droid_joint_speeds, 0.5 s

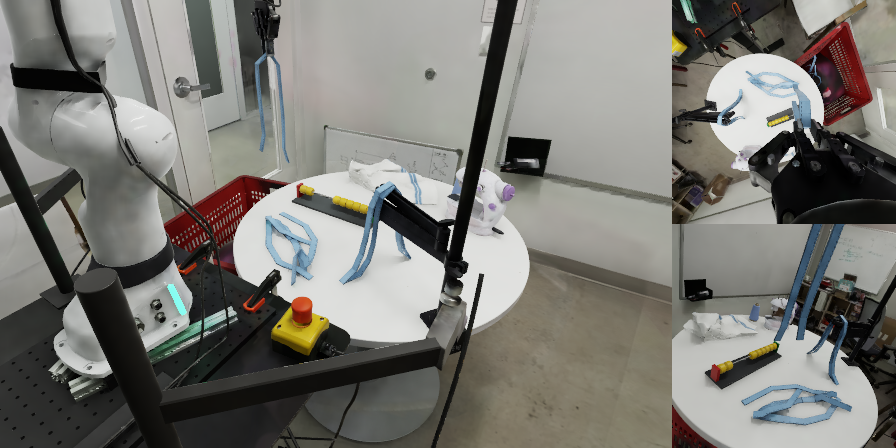R joints 6 4 11 -102 -2 106 44, 560 162 524, 0 -1 -100, 44 90 -1, 20. Camera -259 -560 687, 71 45 -54, 53 -85 0

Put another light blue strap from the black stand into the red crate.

[0.32, 0.55, 0.09, 0.47, -0.15, 0.05, 0.40, 1.00]
